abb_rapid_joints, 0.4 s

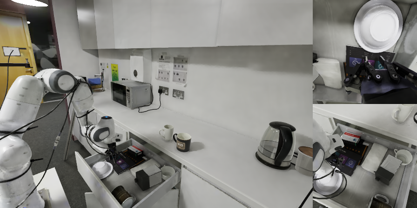R joints 15 28 -1 -137 0 169 5, 491 113 -154, 6 -1 -100, -17 99 -2, 47. Camera 83 -775 578, 65 70 -30, 74 -67 2
MoveAbsJ [15.1,28.1,-1.4,-136.9,-0.3,168.7,4.8], vmax, fine, tool0;
g_MoveTo 47.1;

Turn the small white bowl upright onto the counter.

MoveAbsJ [14.5,28.6,-0.9,-136.5,-0.4,168.8,4.5], vmax, fine, tool0;
g_MoveTo 46.4;
